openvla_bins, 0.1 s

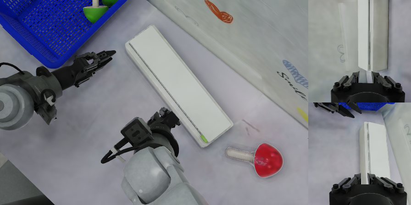R 15 22 923, 4 -32 95, 75 -62 -24, 18. L -110 -116 978, 70 -43 58, -40 44 80, 31. Camera 1074, 0 -16 -99

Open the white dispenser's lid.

128 128 128 128 128 128 48 129 127 130 128 128 128 87
